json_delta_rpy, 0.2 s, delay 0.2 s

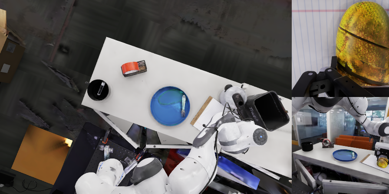R 575 -479 19, 1 0 -100, 17 98 0, 74. Camera 487 -8 1003, 4 2 -100, 44 -90 0

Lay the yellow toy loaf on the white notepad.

{"arm": {"position": {"x": 0.5, "y": 1.2, "z": 0.0}, "grip": 1.00}}
